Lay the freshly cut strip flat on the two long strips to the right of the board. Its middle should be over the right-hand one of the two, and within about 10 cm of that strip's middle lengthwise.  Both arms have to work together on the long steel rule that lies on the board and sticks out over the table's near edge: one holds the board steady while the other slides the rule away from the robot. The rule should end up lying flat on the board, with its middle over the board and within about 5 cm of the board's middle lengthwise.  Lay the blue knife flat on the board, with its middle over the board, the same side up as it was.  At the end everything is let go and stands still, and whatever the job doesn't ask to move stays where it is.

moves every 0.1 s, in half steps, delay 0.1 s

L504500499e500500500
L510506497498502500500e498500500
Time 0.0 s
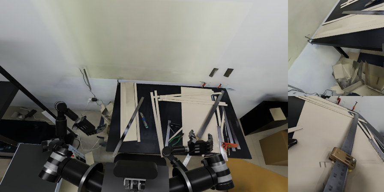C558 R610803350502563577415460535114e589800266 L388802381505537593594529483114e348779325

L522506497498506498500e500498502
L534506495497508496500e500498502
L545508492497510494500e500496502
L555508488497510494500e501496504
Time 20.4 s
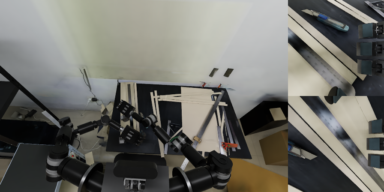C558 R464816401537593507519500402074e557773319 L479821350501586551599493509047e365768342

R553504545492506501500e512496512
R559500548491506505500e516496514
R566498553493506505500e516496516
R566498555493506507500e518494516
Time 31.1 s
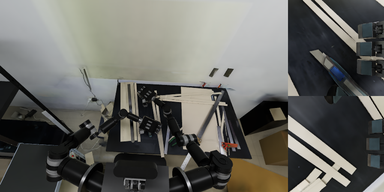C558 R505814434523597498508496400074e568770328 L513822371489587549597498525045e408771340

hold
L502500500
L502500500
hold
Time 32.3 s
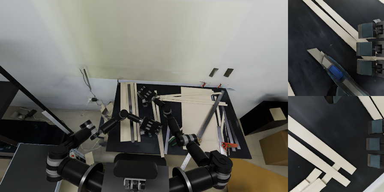C558 R505814434523597498508496400074e568770328 L514825371489586550597498524045e410771339

L500512498
L502510500
L502516500
L500514500500500498494
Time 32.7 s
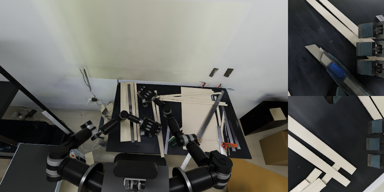C558 R505814434523597498508496400074e568770328 L514828370489586549597498524045e411771338

L502512500500500498494
L502510502
L502506500
L502504500500500500496
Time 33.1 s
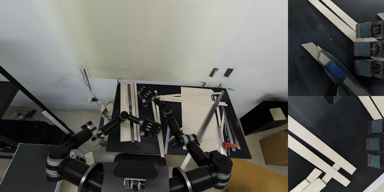C558 R505814434523597498508496400074e568770328 L514831371490586549597497524039e412771337

hold
L500500500500500500496
L500500500
L500502502500500500496
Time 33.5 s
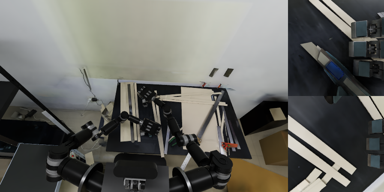C558 R505814434523597498508496400074e568770328 L514831371490587549597497524029e412771337

L500502500500500500495
hold
hold
hold
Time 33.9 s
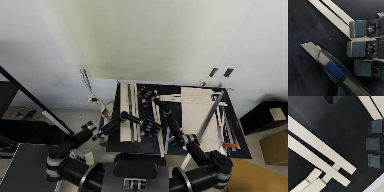C558 R505814434523597498508496400074e568770328 L515831371491587549597497524023e412771337

hold
L500498500
L500496500
L498488500
L496480501
L490480501
L486480500
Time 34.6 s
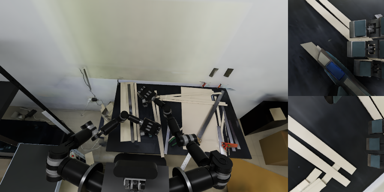C558 R505814434523597498508496400074e568770328 L514828370491587549597497524023e411771338

L488486500
L490490501
L494494501
hold
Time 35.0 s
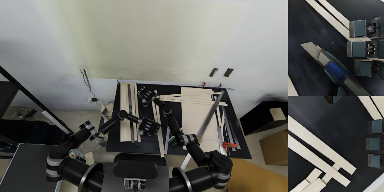C558 R505814434523597498508496400074e568770328 L512825370491586550597497524023e408772339

hold
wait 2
R499500496 L496500499
R499500494 L492500499
R499502490 L482500499500502500500
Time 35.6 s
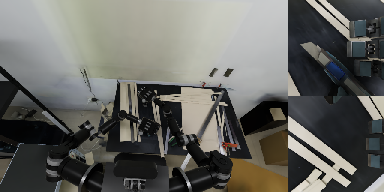C558 R504814434523597497508495400074e568770327 L511825370491586550597497524023e406773339

R498502488 L474500500
R498504486 L472502500500502500500
R496502486 L471502498500504500500
R496502486 L471500498
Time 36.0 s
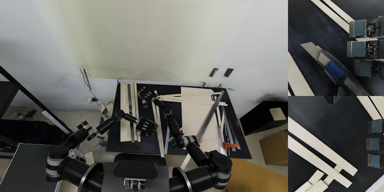C558 R504814432522597497507496400074e568772325 L506825370492586550597497522023e402774339

R498502486 L471500498
R498504486 L471500498500502500500
R496504486 L472502500
R496502484 L474500500500502502500
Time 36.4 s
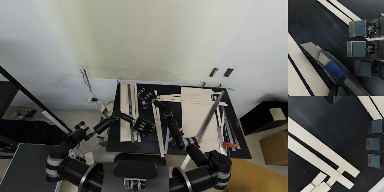C558 R504814429523597497507496400074e568775323 L500825370492586550598497521023e396775339

R498502486 L473500498500504502500
R498502486 L471500498
R496502484 L471500498
R496502486 L472500500500502500500
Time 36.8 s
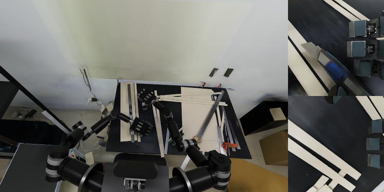C558 R504815426523597497507496400074e568777320 L493825369493586550598498519023e391776339

R496502486 L472502500
R496502486 L471502498498504500500
R498502486 L471500498
R499502492 L484498500
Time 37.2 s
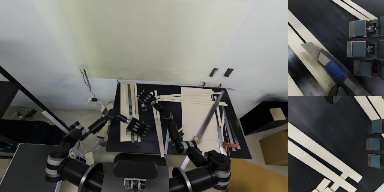C558 R503815423523597497507496400074e568779318 L488826368493587549599498516023e387776339

R497502490 L484500500
R496500486 L475500497500502500500
R496502486 L471500498
R496502486 L471500498500502500500
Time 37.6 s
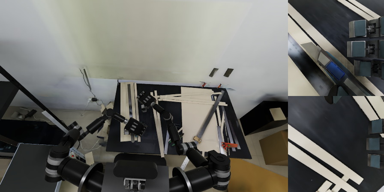C558 R502815421523597497507496400074e568780315 L483826368494587549599498516023e383776339

R498502486 L471502498500504500500
R498502486 L474502500
R496502484 L474500500
R496502484 L471500498500502500500
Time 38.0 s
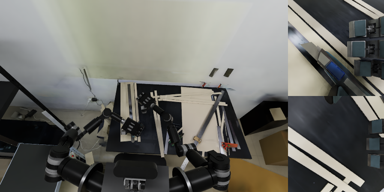C558 R502815418523597498507496400074e568782313 L477826368495587550599498514023e378776339

R499502492 L482500499
R499502492 L484500498
R496502488 L476500499500502500500
R496502486 L472500500
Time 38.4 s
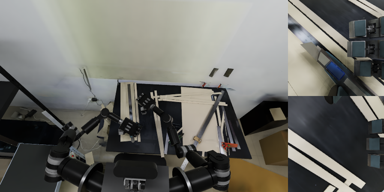C558 R501816415523597498507496400074e567783311 L472826368495587550599498512023e374776338

R496502484 L471500498500502500500
R499502490 L484500500
R499502492 L486504500
R496500488 L478508499
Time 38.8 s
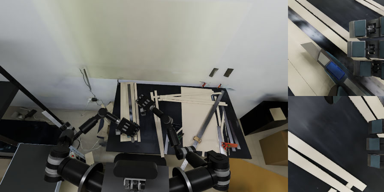C558 R500816413523597498508496400074e567784308 L468826368496587550599498511023e371776338

R496500486 L480512499
R496502486 L484514498
R496502486 L490514499
R498502484 L496514501
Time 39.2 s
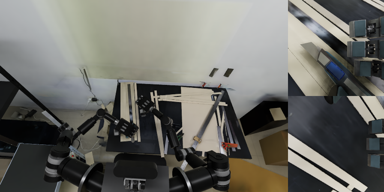C558 R500816410523597498508496400074e567785306 L464828367496587550599498511023e368776337

R498502484 L500508500
R496502486 L500504500
R496502486500502502500 L500500500500502500509
R496502486 L500498500500502500509
